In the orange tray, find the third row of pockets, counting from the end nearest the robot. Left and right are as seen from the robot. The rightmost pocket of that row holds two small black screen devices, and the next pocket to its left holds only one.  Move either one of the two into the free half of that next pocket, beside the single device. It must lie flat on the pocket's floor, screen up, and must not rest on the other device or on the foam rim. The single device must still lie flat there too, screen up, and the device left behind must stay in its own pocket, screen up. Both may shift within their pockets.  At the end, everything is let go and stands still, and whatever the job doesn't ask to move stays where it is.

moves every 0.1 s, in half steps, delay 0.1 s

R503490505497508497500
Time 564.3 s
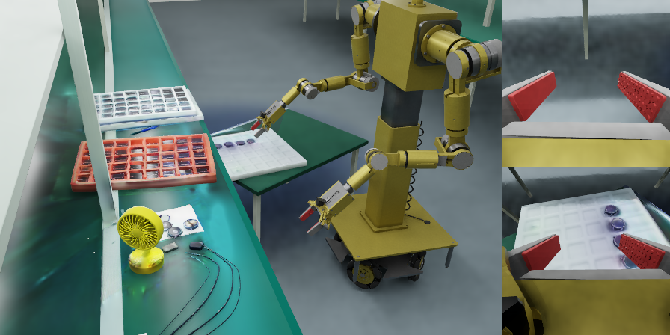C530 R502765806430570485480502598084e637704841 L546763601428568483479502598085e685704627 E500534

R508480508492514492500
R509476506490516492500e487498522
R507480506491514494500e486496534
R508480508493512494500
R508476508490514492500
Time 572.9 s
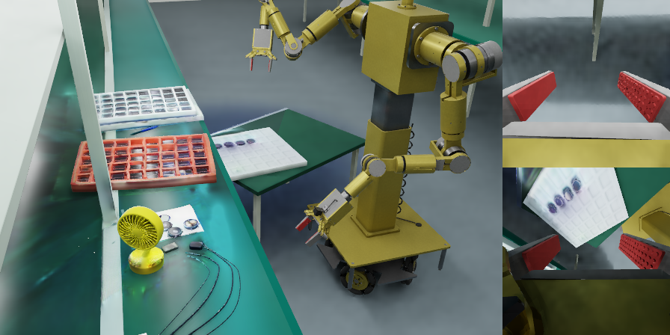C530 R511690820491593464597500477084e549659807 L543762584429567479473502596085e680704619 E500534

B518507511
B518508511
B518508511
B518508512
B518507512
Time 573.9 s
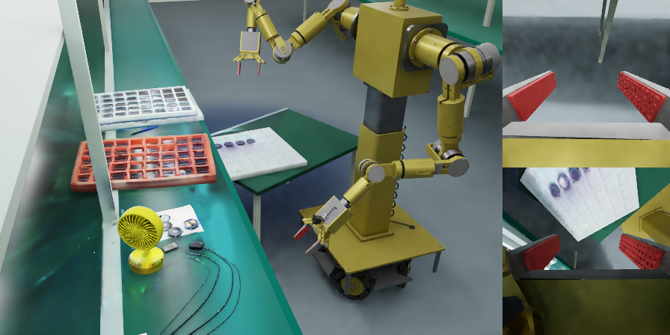C530 R497690805493593463598500482084e536659794 L541762571431567475468502595085e676704613 E500534

B518507511
B518508512
B518508511
B518508511
B518507511
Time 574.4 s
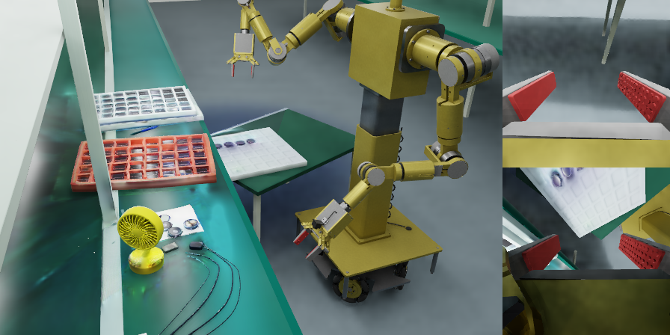C530 R490690797494593463599500485084e529659787 L540762565431567473465502594085e674704610 E500534

B518507511
B518507511
B518507512
B518507511
B518507511
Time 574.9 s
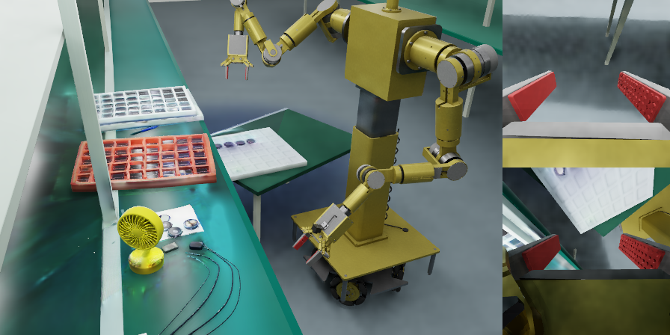C530 R483690789495593463599500488084e523659780 L539762558432567471463502593085e672704607 E500534

B518507512
B518507511
B518507511
B518507511
B518508511
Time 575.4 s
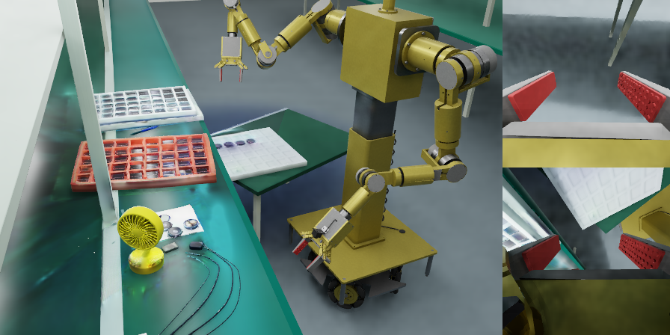C530 R477690781496593463600500490084e516659773 L539762551433567470460502592085e670704604 E500534

B518508512
B518508511
B518507511
B518507512
B518507511
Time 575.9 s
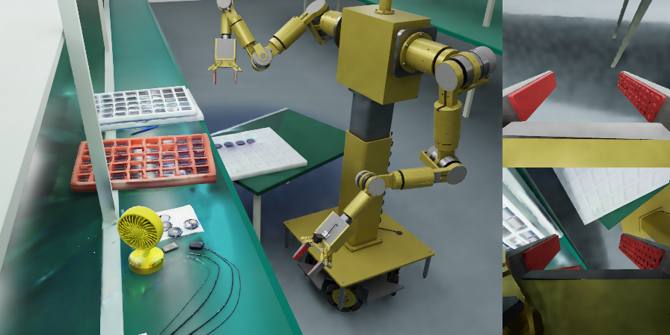C530 R471690773497593463600500493084e510659765 L539762545434567468458502591085e669704601 E500534

B518507511
B518507511
B518507511
B518507512
B518507511
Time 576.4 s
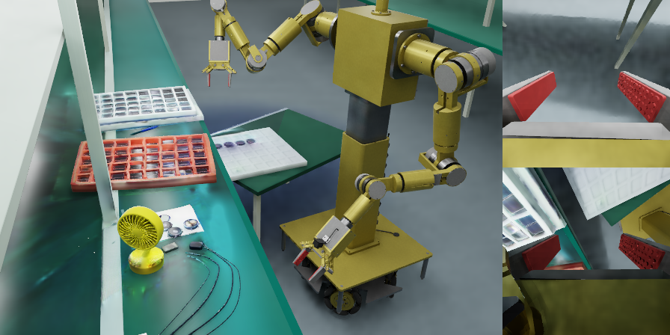C530 R465690764498593463600500495084e505659758 L539762538434567466455502589085e667704597 E500534

B518507511
B518507511
B518507511
B518507512
B518507512
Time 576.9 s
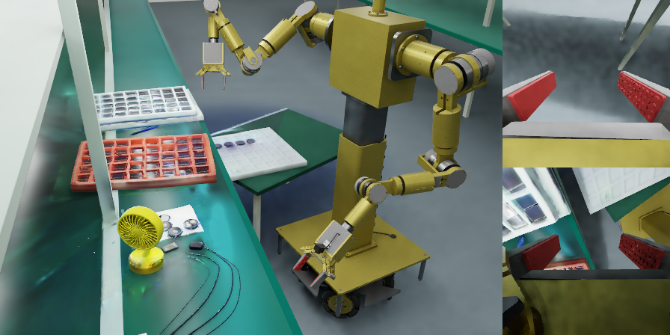C530 R459690755499593462600500498084e499659750 L539762531435567464453502588085e666704594 E500534

B518507511
B518507511
B518507511
B518507511
B518507511
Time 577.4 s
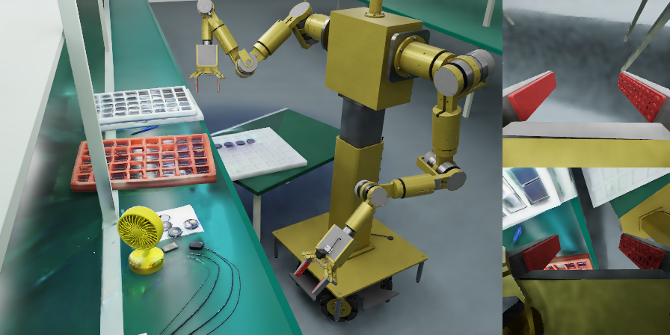C530 R453690747500593462600500501084e494659743 L539762525436567463451502587085e664704591 E500534

B518507511
B518507511
B518507511
B518507512
B518507512
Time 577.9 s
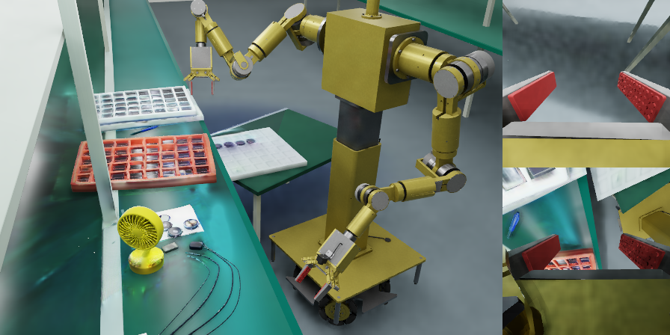C530 R448690738501593462600500503084e488659735 L540762518437567461448502586085e663704587 E500534

B518507511
B518507511
B518507511
B518507511
B518507511
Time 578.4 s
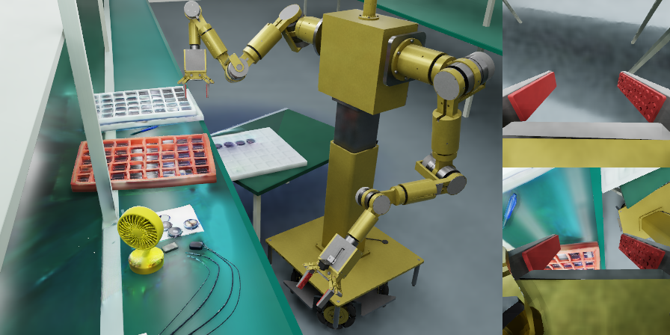C530 R443690728502593463600500506084e483659726 L541762511438567459446502584085e662704584 E500534

B518507511
B518507511
B518507511
B518507511
B518507512
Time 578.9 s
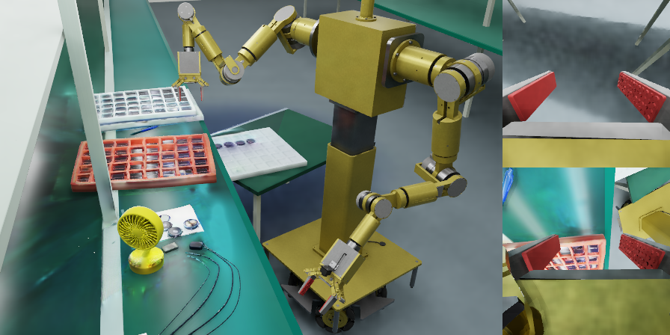C530 R438690719503593463600500509084e479659718 L542762505439567458444502583085e661704581 E500534

B518507512
B518507511
B518507511
B518507511
B518507511
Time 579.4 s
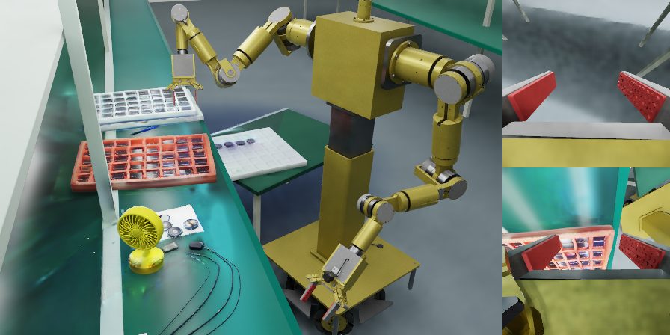C530 R434690710504593463599500511084e474659710 L543762498441567456442502581085e660704577 E500534

B518507511
B518507511
B518507512
B518507512
B518507511
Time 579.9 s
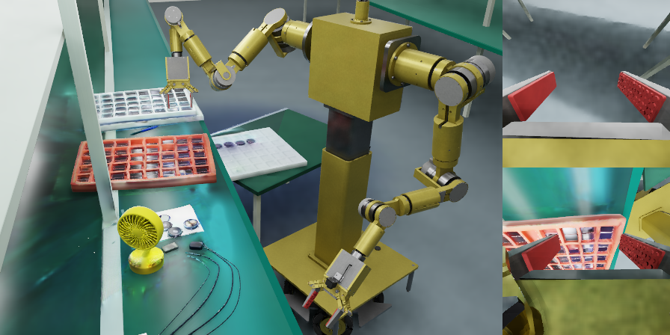C530 R430690700505593463599500514084e470659701 L544762491442567455440502580085e659704573 E500534

B518507511
B518507511
B518507511
B514505508
B509503505
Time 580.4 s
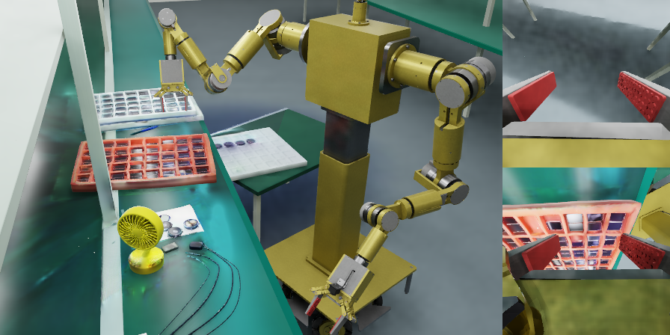C530 R426690690506593463599500516084e466659693 L546762485443567453438502578085e659704570 E500534

B505501503
hold
hold
hold
hold
R497510495500500500460
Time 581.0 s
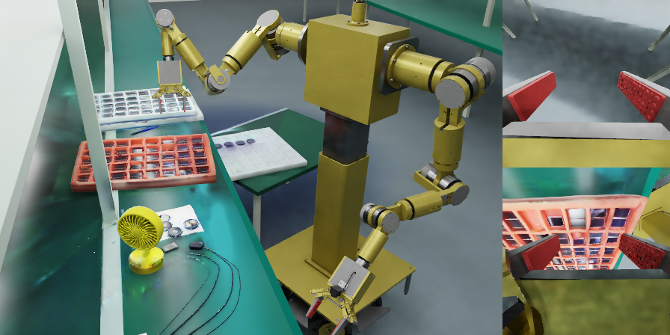C530 R425690688506593463599500517084e465660691 L546762483443567453437502578085e658704569 E500534

R494522492502498501460
R494526492500498500460
R493526489500500500460
R494524492500500500465
R494522492500498500479e509502489
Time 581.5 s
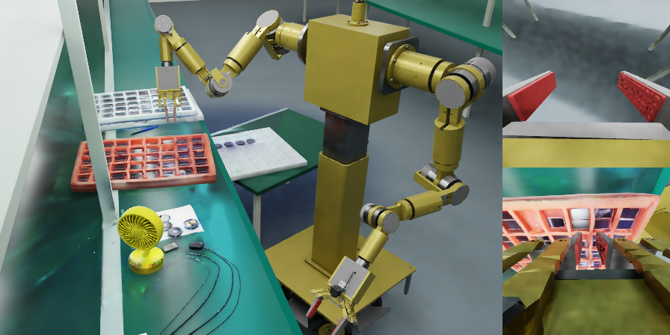C530 R423696686506593463598501517012e467662690 L546762483443567453437502578085e658704569 E500534

R492524491e510500488
R493524489
R495522491
R494522492
R495518493
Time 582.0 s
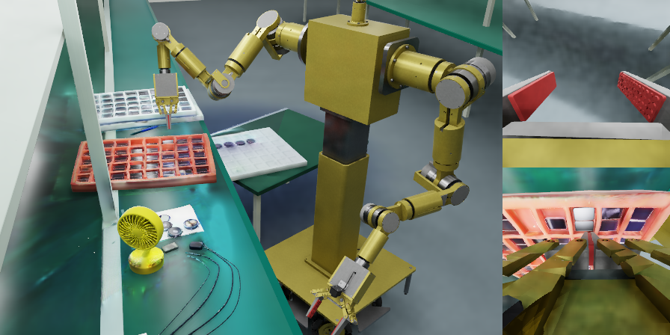C530 R420702684506593463598501518000e470664689 L546762483443567453437502578085e658704569 E500534

R497516495
R498516496
R498516499500498500500
R497514497
R498514499
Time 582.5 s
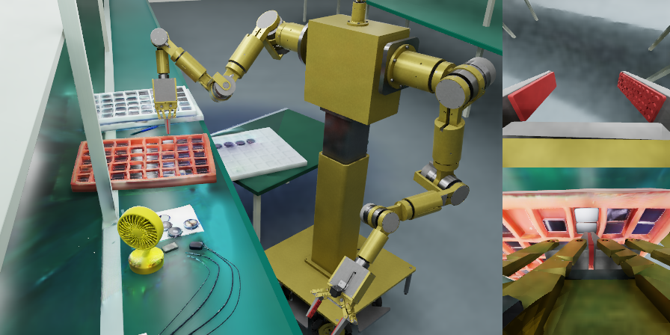C530 R419706683506593464598501519000e471666689 L546762483443567453437502578085e658704569 E500534

R500512497
R500510497
R498510499
R498510499
R498506499
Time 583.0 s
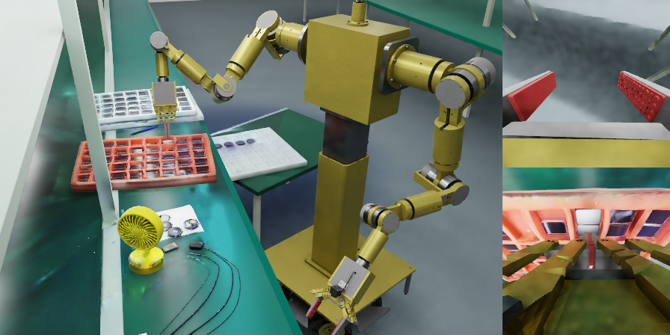C530 R419709682506593464598501519000e472667689 L546762483443567453437502578085e658704569 E500534

R500504500
R500506500
R500508500
R500506500
R500504500
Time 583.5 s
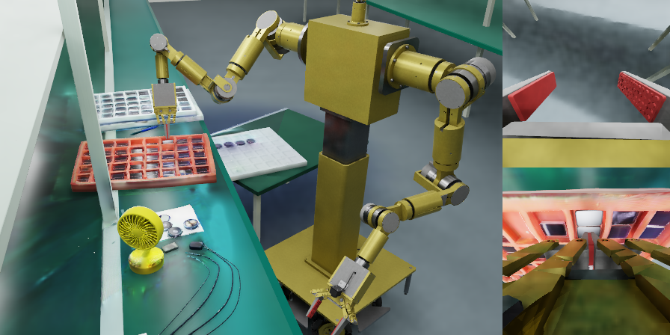C530 R418711682506593464598501519000e472668690 L546762483443567453437502578085e658704569 E500534

R500504500
R500506500
R503506500
R502504501
R500504500
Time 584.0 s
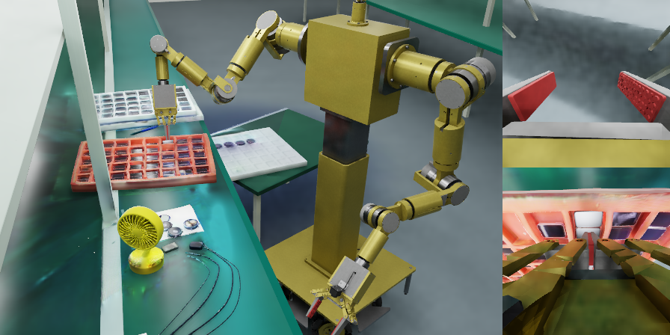C530 R419712682506593464598501519000e473668690 L546762483443567453437502578085e658704569 E500534

R500506500
R500506500
R500504500
R500504500
hold
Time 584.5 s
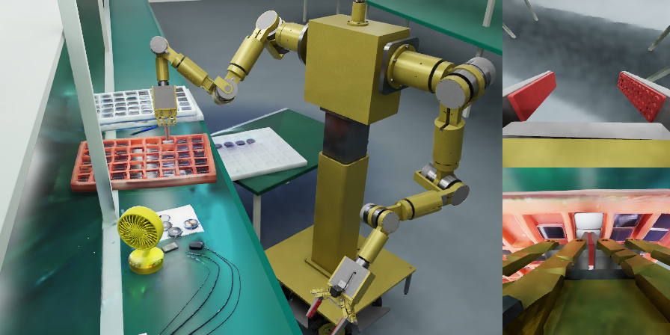C530 R419713682506593464598501519000e473669690 L546762483443567453437502578085e658704569 E500534

hold
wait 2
R500504500499498502500
R500508500
R502508501
R500506503
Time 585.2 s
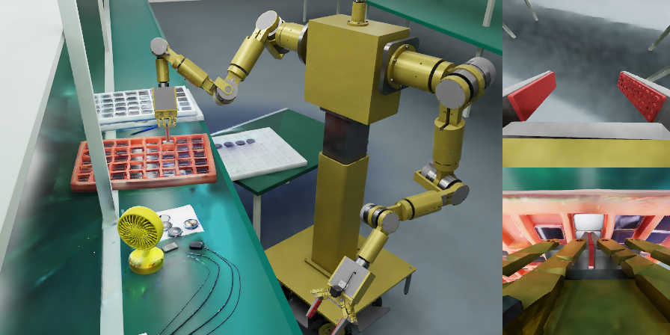C530 R419715682506593463598502520000e474670690 L546762483443567453437502578085e658704569 E500534

R499506502
R500506500
R501504496
R501502493
R502500491
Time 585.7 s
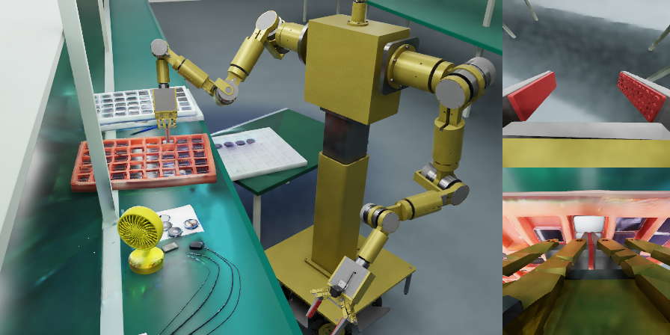C530 R419716682505593463598502520000e474670690 L546762483443567453437502578085e658704569 E500534

R502500491
R502500494e503508505
R501500496e501510508
R499504504
R498502509
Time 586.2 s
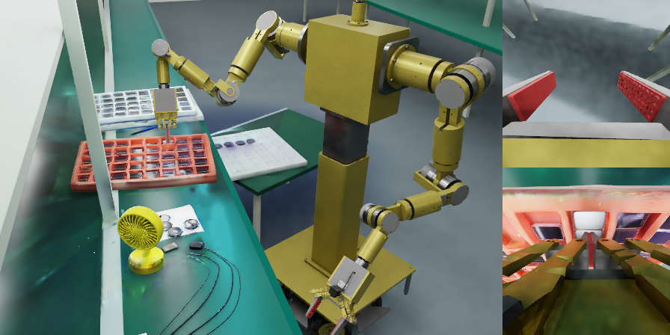C530 R419716681505593463598502519000e475671691 L545762483443567453437502578085e658704569 E500534

R499502514
R497502516
R497500513
R497502510
R499502507
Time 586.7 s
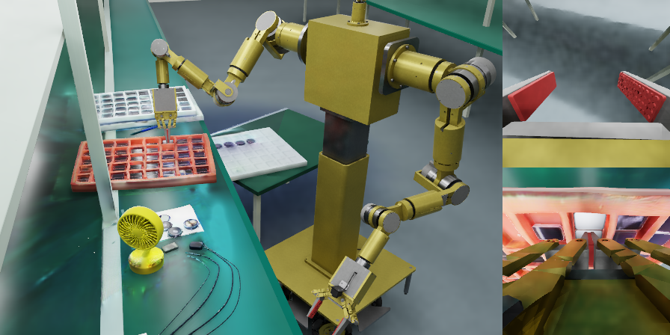C530 R419716682506592462598502521000e474672692 L547762483444567452437502577085e659704569 E500534

R499502507
R499498504
R500494503
R499492502
R497490503
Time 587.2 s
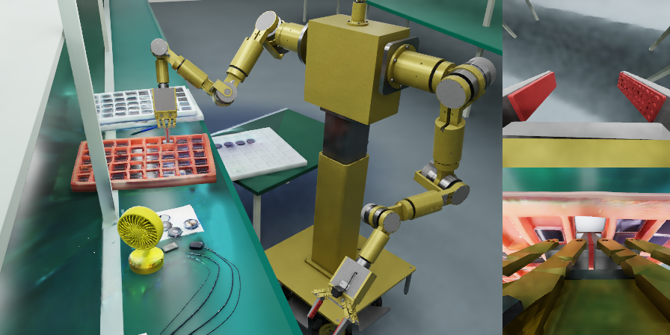C530 R418715682506592462598502521000e473671692 L547762483444567452437502577085e659704569 E500534

R499488504
R498488506
R498492506
R499494507
R499494507
